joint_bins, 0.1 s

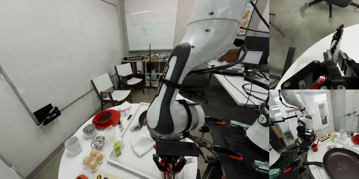R joints 9 32 13 -137 75 158 27, 396 220 163, -8 48 -87, 98 19 2, 16. Camera 418 462 681, 30 -84 -45, -95 -30 -9

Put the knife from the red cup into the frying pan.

137 114 120 120 101 131 156 0
